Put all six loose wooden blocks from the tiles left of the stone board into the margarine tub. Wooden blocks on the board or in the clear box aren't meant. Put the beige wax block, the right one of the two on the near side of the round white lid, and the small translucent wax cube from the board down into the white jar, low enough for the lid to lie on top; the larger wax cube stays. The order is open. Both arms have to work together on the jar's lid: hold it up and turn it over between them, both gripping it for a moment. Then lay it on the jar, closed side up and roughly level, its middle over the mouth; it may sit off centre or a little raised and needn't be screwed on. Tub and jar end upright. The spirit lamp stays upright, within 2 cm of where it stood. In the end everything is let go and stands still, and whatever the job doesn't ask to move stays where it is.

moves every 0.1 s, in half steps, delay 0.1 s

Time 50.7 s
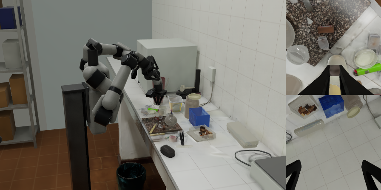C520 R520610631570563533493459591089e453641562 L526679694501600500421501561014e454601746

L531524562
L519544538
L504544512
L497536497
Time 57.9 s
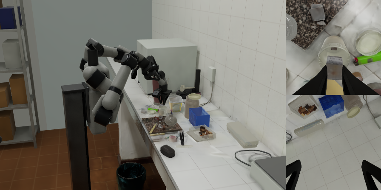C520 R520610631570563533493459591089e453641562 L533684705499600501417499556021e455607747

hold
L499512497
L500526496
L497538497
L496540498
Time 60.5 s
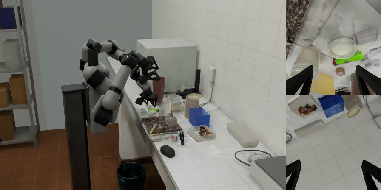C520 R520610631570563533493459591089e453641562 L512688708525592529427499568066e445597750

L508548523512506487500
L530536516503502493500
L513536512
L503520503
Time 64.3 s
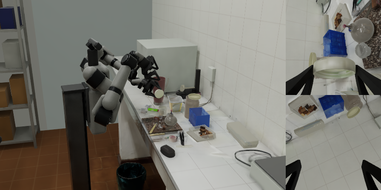C520 R520610631570563533493459591089e453641562 L525660695571533438455589496059e422610763

L500486504485498494500
L500496506494498500500
L498500504
L498500504
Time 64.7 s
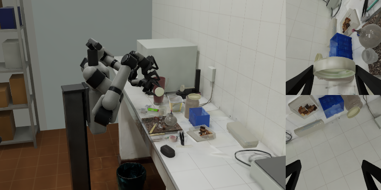C520 R520610631570563533493459591089e453641562 L526657695572526435457590488059e422611763

hold
hold
hold
Re500500500
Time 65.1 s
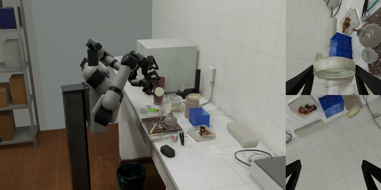C520 R520610631570563533493459591089e453641562 L526657695572526436457590488059e422611763

R502500501503498503500e502500501
R505500504507498505500e506500500
R510500506511498509500e511500500
R511496511515496510500e514500502
R512494513518494514500e517500500
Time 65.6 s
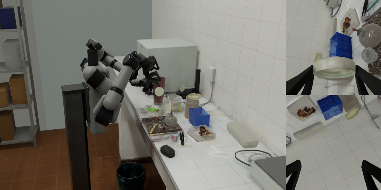C520 R521611632567565536494456590089e455641562 L525657695572526436457589488059e422611763

R514492512521492517500e519500501
R516490513525492519500e523500503
R519490516526492521500e524500503
R520488519528492522500e526500504
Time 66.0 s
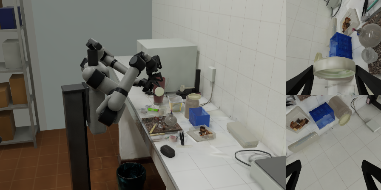C520 R525611635556567549497443582089e459641562 L525657695572526436457589488059e422611763

R522486520531492525500e528500505
R521486522532492528500e528500505
R523484522532492528500e530498506
R525484523533490531500e532496506
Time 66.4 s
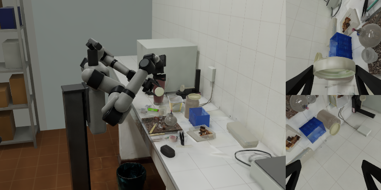C520 R529611639539566564505428570089e464641563 L525657695572526436457589488059e422611763

R528484526532490532500e534496507
R530484527533492535500e536494508
R528482531533492537500e535492510
R529484529532492539500e537492511
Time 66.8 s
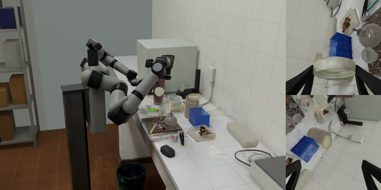C520 R535610644519557580520418554089e471640564 L525657695572526436457589488059e422611763

R530488532529492540500e537490511
R529488535528492542500e536488512
R528492537525492545500e536486512
R527496539523492544500e533486514
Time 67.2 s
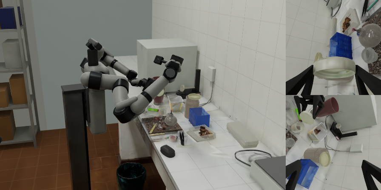C520 R541610651498544590543419540089e478639567 L525657695572526436457589488059e422611763

R526500543521494545500e533484514
R523504544518494546500e531484515
R521508545516494545500e529482514
R518514546512494546500e528480516
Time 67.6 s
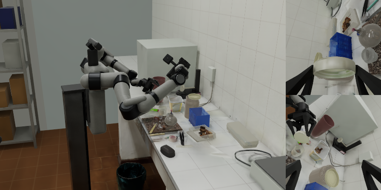C520 R546613660481528594567433533089e484636569 L525657695572526436457589488059e422611763

R513520548507496546500e526480515
R508524549505496545500e522480515
R503528546504496545500e520478515
R499534545499496545500e518478514
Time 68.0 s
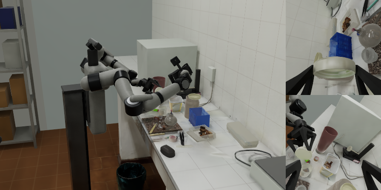C520 R547620670470516594584457534089e489632572 L525657695572526436457589488059e422611763

R495538543498498542500e516478513
R492540542496498542500e514478514
R487544538492498540500e514478514
R484546534489498537500e512478513
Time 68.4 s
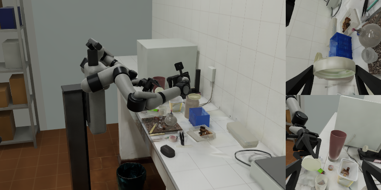C520 R545630678464508593592486537089e492628575 L525657695572526436457589488059e422611763

R479546530489498532500e508478512
R477548525489500532500e507478509
R477546521487500532500e505480509
R476546516486500529500e505480509
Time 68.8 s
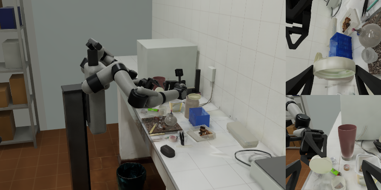C520 R539643684461506592591516538089e493624577 L525657695572526436457589488059e422611763

R477542514488500525500e505482509
R476540512487500521500e503484508
R478536506488500519500e501486507
R481532503489500517500e502486505
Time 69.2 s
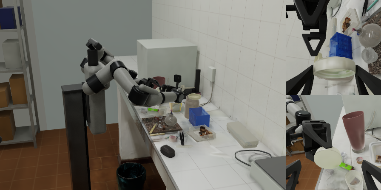C520 R535651686459507591587531537089e494621578 L525657695572526436457589488059e422611763

R484528502490500513500e500488504
R486522503494502510500e500492504
R490514503494502509500e501494503
R496508500496502505500e501496503
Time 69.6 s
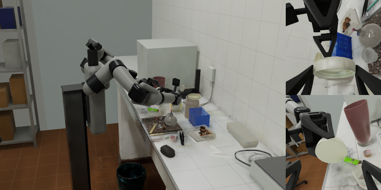C520 R531656686458509590584541535089e494619579 L525657695572526436457589488059e422611763

Re501498503
hold
hold
hold
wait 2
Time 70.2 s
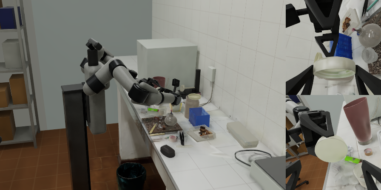C520 R531657686459509591584542534089e494619579 L525657695572526436457589488059e422611763

hold
R496502505499500502495
R492502510499500502495
R482504529500498500490
R473504550500498500491
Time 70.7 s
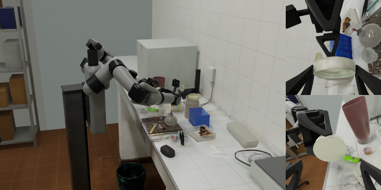C520 R531658687460510591584543533083e494619579 L525657695572526436457589488059e422611763

R470502553503498499494
R476502542
R488502523501498498495
R493502512500498500495
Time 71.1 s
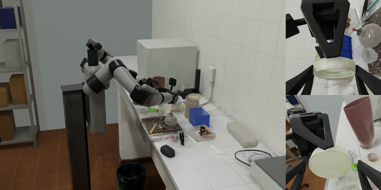C520 R526658696459508591584543533075e496622582 L525657695572526436457589488059e422611763

R496502505500498500490
R497502503498500499490
R497502501499500497490
R500502500499500497490
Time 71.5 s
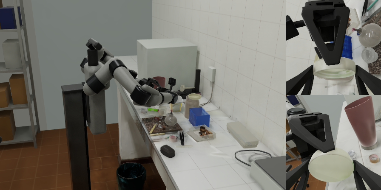C520 R526658697459508591583544534062e496623582 L525657695572526436457589488059e422611763

R499502502501500498490
R499502502501498498490
R500502500500500500505
hold
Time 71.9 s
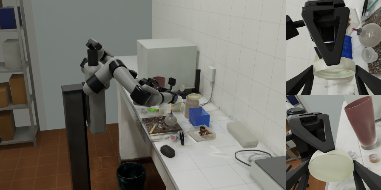C520 R526658697459509591583544534061e496623583 L525658696572526436457589488059e422611763

hold
hold
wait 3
L500500500500500500520
L500500500500500500520
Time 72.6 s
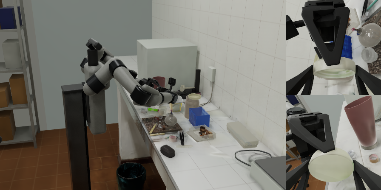C520 R526658697459509591584543534061e496623583 L525658696572526436457589488064e421611763

L483494515500500500514
L466488530
R504498495494492489500 L443482557512498503500
R506500490485486479500 L426480571524498505500e408430488
